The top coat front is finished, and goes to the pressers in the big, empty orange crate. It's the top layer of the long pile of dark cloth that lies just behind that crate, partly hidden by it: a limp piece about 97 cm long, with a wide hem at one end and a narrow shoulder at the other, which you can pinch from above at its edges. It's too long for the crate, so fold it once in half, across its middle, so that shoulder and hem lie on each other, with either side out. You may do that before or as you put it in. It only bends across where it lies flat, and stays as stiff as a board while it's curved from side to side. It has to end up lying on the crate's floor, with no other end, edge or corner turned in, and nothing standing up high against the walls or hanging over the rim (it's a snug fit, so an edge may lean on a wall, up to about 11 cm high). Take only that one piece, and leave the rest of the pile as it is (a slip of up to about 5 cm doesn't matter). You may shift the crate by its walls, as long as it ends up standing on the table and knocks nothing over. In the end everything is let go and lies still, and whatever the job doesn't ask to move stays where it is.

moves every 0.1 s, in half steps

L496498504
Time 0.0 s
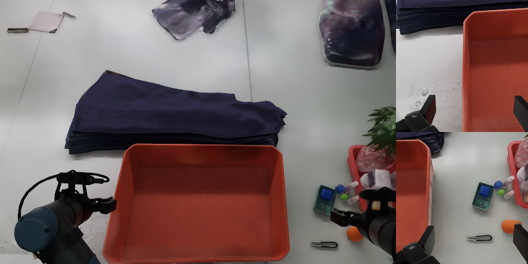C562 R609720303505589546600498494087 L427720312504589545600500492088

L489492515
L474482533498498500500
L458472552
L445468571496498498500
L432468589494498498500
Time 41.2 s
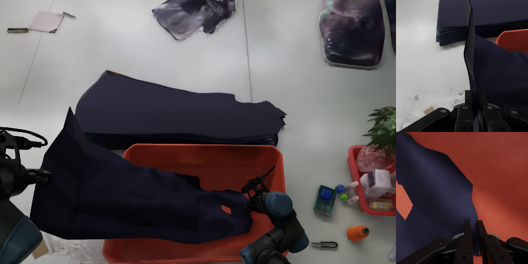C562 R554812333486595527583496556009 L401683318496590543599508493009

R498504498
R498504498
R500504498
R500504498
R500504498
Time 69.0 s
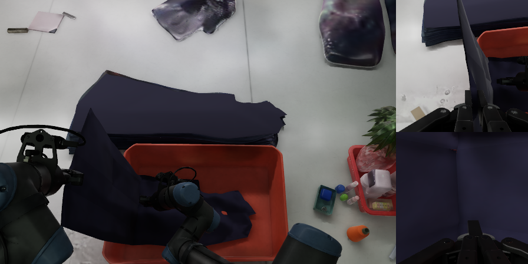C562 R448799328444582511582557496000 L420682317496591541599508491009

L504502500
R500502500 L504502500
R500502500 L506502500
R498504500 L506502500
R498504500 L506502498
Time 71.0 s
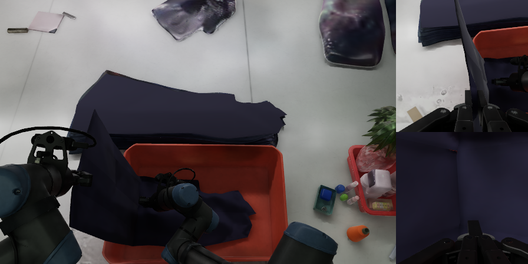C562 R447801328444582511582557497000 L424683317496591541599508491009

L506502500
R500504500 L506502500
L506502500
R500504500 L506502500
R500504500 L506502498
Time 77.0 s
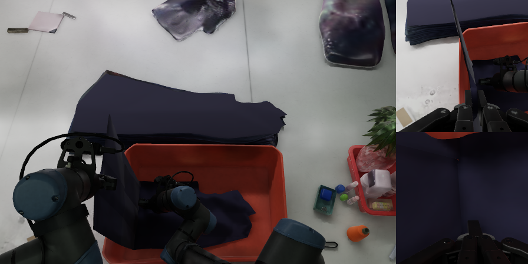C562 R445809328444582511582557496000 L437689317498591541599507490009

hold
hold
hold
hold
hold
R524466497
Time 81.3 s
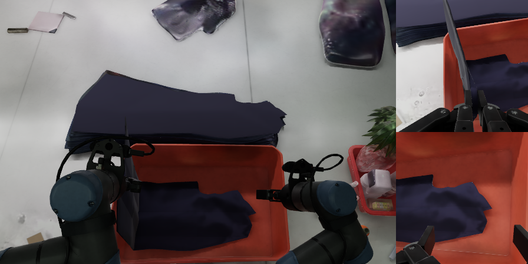C562 R558737319474592528596527500087 L452691316499592539599507486009

R534496496 L530506501
R534496496502500496500 L530502499
R534498496 L530504499500502500491
R534498496502502496500 L530506501
R524498497 L520506501
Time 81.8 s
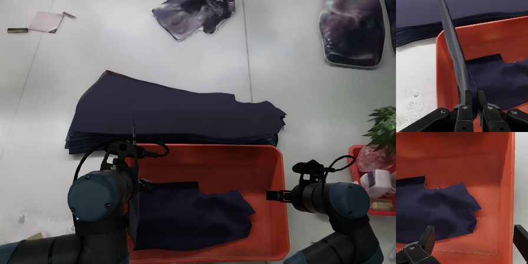C562 R565736318476592530597525500087 L459692316499592539599507485009

R522500497 L520506501498502500491
R526500497500500498500 L522506499
R534500496500500496500 L530508499
R534500494 L530506499
R534498496502500496500 L530508501498502500491
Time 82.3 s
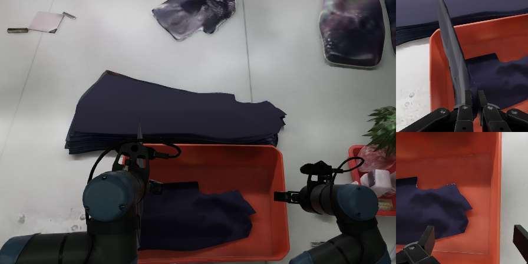C562 R571736318478593530597523500087 L465693315500592538598507484009

R534498496 L530508501
R534500496502500496500 L528508499
R534500496 L528508499
R522500497 L520506499
R524500497502500498500 L520508501498502500491
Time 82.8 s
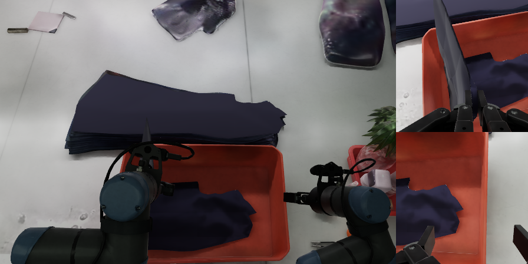C562 R578736317480593531598521500087 L471695315500593538598507483009

R526500497 L522508501
R534500496502500496500 L528510501
R532502496 L528510499
R532502494502502496500 L528512499498502500491
R534500496 L530512499
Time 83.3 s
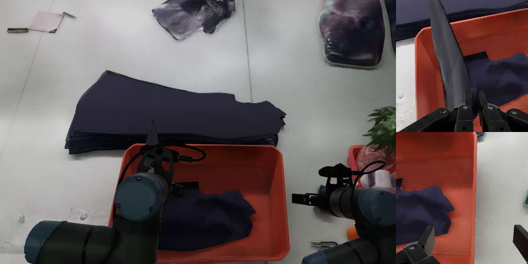C562 R585736316483593533598518500087 L477697315500593537598507482009

R534500496502500496500 L530512501
R534500496 L530510501
R522500497 L518508501
R522500497502502498500 L518508499498502498491
R526500497 L520512499
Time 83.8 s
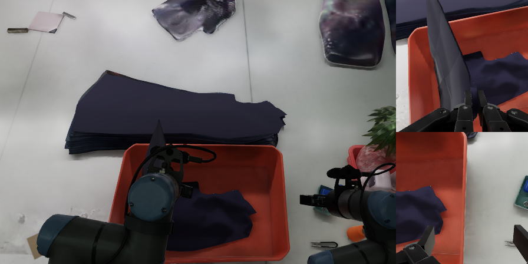C562 R591736316485593534599516500087 L482699315501593536598506481009

R534500496502500496500 L528516499
R534502496 L528516501
R532502496502500496500 L528514501
R534500496 L528514499498502500491
R534500496502502496500 L528514499
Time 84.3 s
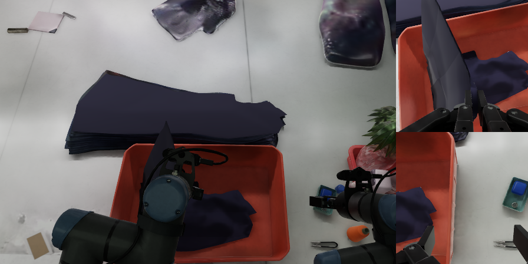C562 R599736315487593535599514500087 L489702314502594535598506480009

R534500496 L528514499
R522502499 L518510501
R522500499502500498500 L518512501
R524500499 L520514501498500500491
R534500496502500496500 L526518499
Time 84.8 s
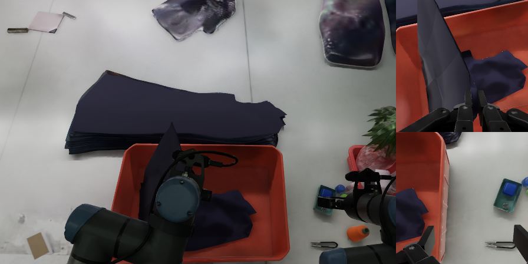C562 R605736315489592536599512500087 L494705314502594535598505480009

R534502496 L526518499496502500491
R532500496502500496500 L526516499
R534500496 L526516501
R534500496502500496500 L526516499
R534502496 L526518499
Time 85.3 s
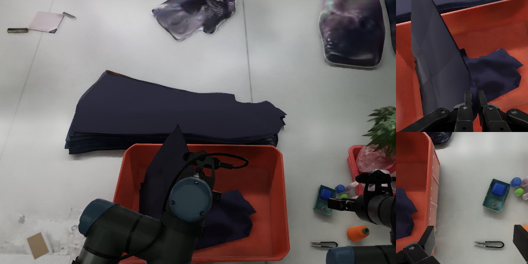C562 R612736314491592537600509500087 L500709314502594533598505479009

R520500499 L518512499
R522500499502500498500 L516512501498500500491
R526500499 L518516501
R534500496502500496500 L524520501
R532500496 L526520499498502500491
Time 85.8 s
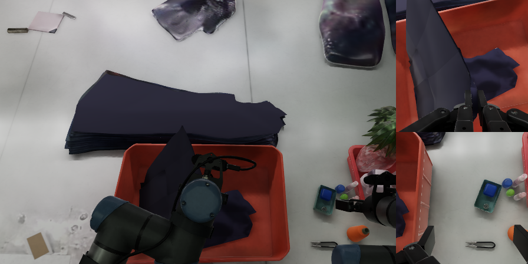C562 R618736314493592538600507500087 L505712314503594533598505478009

R532498496502502496500 L526520499
R534500496 L526520499
R534500496502500496500 L524520499498500500491
R534502496 L524520499
R522500499502500498500 L516514501
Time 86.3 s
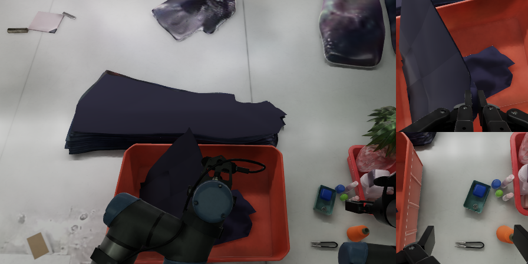C562 R626736313496592539600505500087 L511716313503595531597504477009

R522500499 L516514501498500500491
R524500499502500498500 L518516501
R534500496502500496500 L524520499
R532500496 L524522499498500500491
R534502496502502496500 L522522499
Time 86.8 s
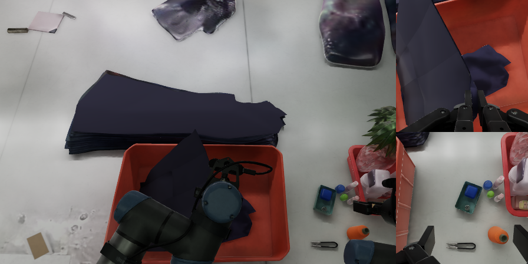C562 R632736312498591541600503500087 L515720313503595530597504477009

R532500498 L524522499496500500491
R532500498502500496500 L524522499
R534500496 L524522499
R522500497 L516512501
R510500500 L514516501498500500491
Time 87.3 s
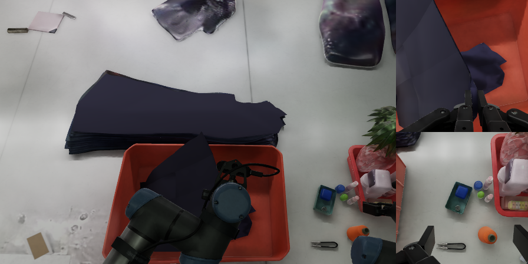C562 R639736312500591541600501499087 L520724313503596529597504477009

L516518501
L524524499
L524526499498500500491
L524526499
L522524499496500500491
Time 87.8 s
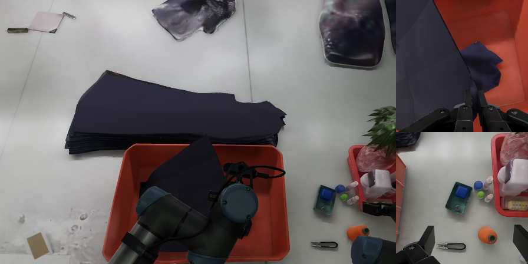C562 R639736312500591541600501499087 L525729313503596528597503477009

L522524499
L520522499
L520522499
L520526499498500500491
L520528499
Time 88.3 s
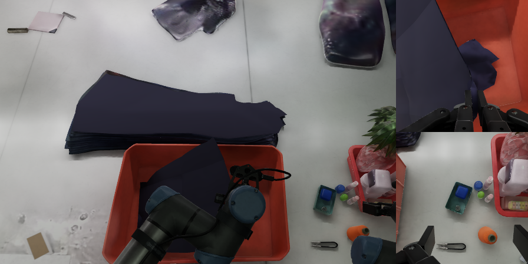C562 R639736312500591541600501499087 L529734312503596526597503477009

L520528499496500500491
L520526499
L522526499
L522526499498500498491
L518524499
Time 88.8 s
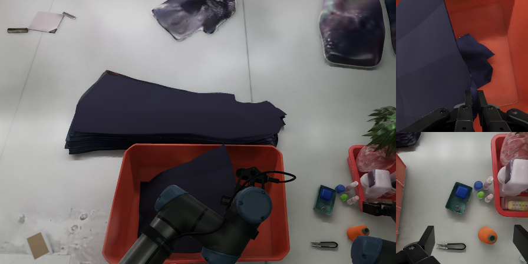C562 R639736312500591541600501499087 L534740312504597525597502477009

L516524499
L518526499
L518530499498500500491
L518530499
L518530499496500500491
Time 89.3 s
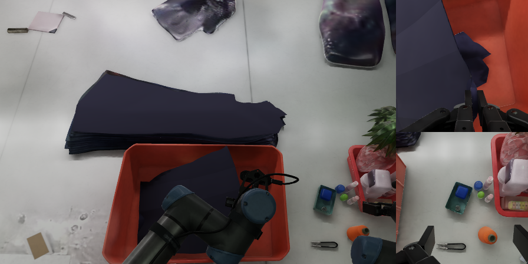C562 R639736312500591541600501499087 L538746312504597524597502477009

L518530499
L518530499
L516524499
L514526499498500500491
L514528499
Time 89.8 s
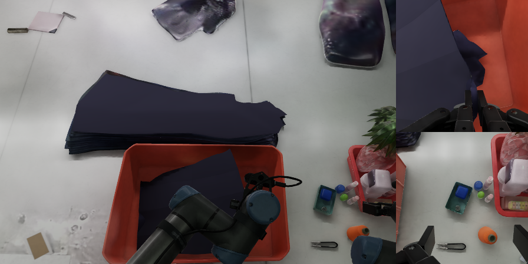C562 R639736312500591541600501499087 L542752312504597522597501477009

L516532499496500500491
L516530499
L516530499
L516530499498500500491
L516532499
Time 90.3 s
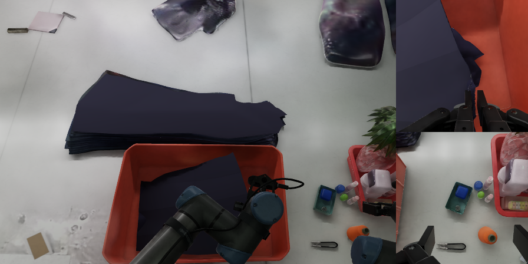C562 R639736312500591541600501499087 L545758312504598520597501477009

L514528499
L512528499498500500491
L512528499
L512532499496498500491
L514532499
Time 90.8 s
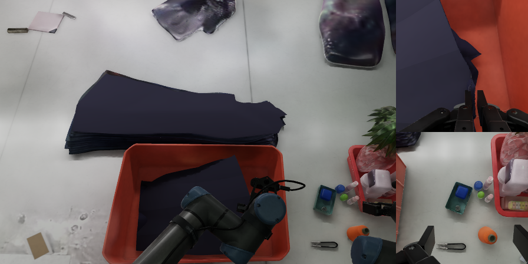C562 R639736312500591541600501499087 L548765311504598519597501478009

L512532499
L514532499
L512532499498500498491
L512528499
L510528500
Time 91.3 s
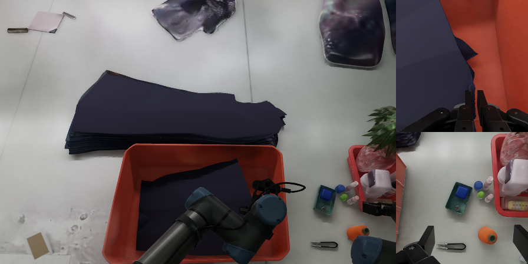C562 R639736312500591541600501499087 L551771311505598518597499478009

L510530502498500500491
L510534500
L510534500496498500491
L510534500
L508534500
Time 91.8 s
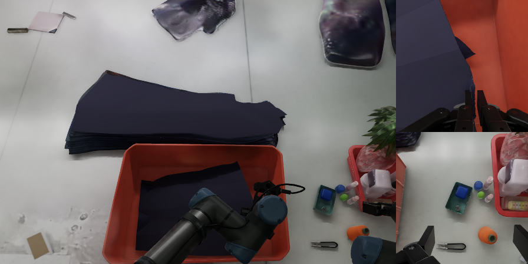C562 R639736312500591541600501499087 L553778311504599516598499479009

L510532500
L508530500498500500491
L508530500
L506532500496500500491
L506534500
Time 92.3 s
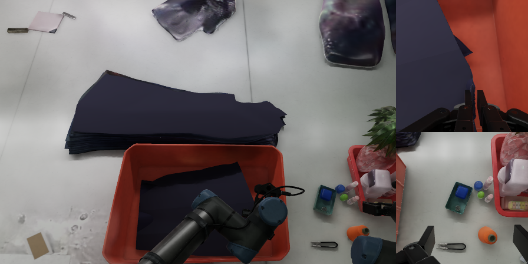C562 R639736312500591541600501499087 L555785311505599515598499479009

L506534500
L506534500498498500491
L506534500
L508534500
L506530500
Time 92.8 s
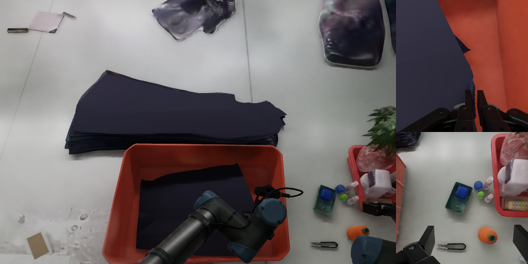C562 R639736312500591541600501499087 L556792311504599514598498479009

L504528500498498500491
L502526500
L502524500
L502522500
L502520500498500502491
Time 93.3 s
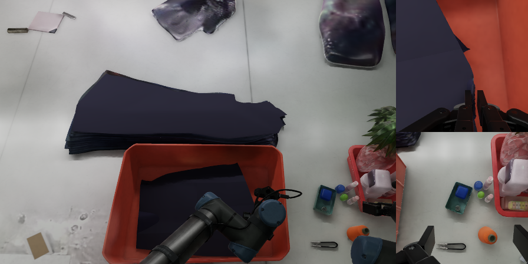C562 R639736312500591541600501499087 L557797311504599513598498480009

L502520498
L502516500
L502514500
L500514500
L500514500
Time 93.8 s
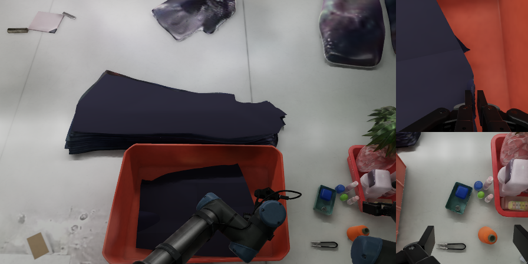C562 R639736312500591541600501499087 L557800311504599513598499480009

L500512500
L500512500
L500510500
L500510500
L502508500498500502491
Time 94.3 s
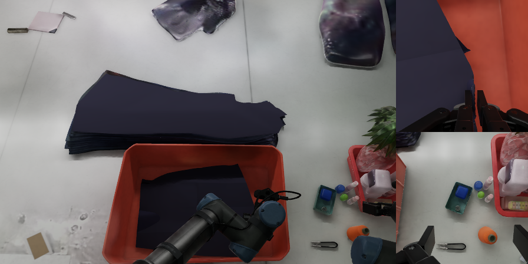C562 R639736312500591541600501499087 L558802311504599513598499480009

L502508500
L502506500
L500506500
L500506500
L500508500
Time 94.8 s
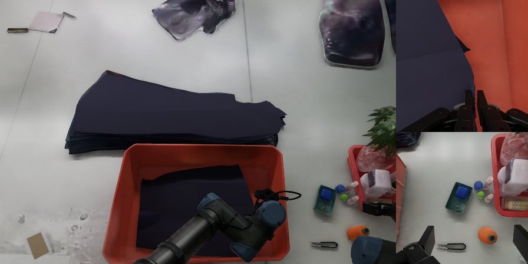C562 R639736312500591541600501499087 L558803311503599512598500480009

L500508500
L500508500
L500508500
L500508500
L500508500
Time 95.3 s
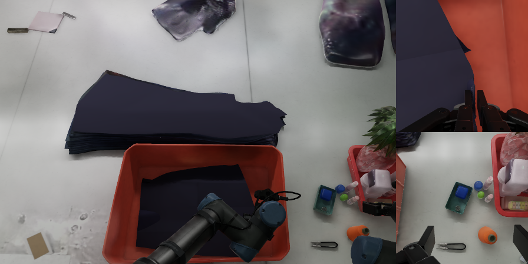C562 R639736312500591541600501499087 L558805311503599512598500480009

L500506498
hold
hold
hold
hold
L500500500500498500521
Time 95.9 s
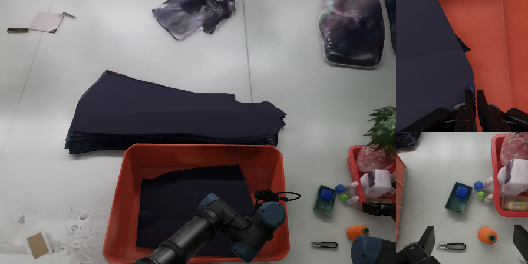C562 R639736312500591541600501499087 L558805311503599512598500480009

L500496500500498500521
L500488500500500500521
L500478500500500500513
L498442502
L494412500
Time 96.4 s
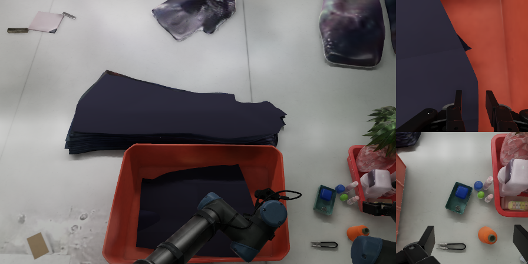C562 R639736312500591541600501499087 L557799311502599512598500481030

L490382500
L488372501
L480366501512494499500
L472368499524486499500
L456374496532480498500
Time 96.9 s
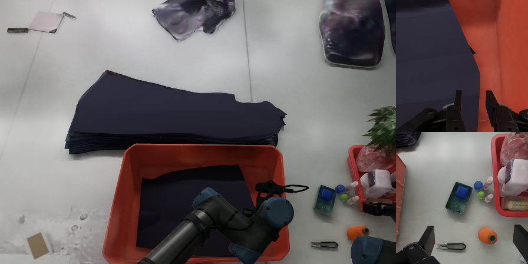C562 R639736312500591541600501499087 L553771311502598521599501487030

L444380493532480496500
L428388491532480496500
L421392490532480496500
L448432493520488499500
L480470495510496500500
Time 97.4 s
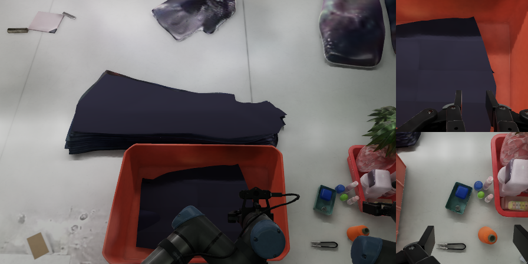C562 R639736312500591541600501499087 L539749309499591542600501500030

hold
hold
hold
hold
hold
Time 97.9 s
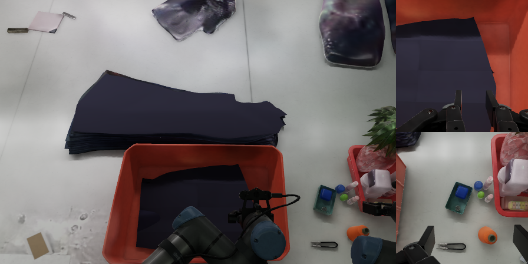C562 R639736312500591541600501499087 L539749309499591542600501500030

hold
hold
hold
hold
hold
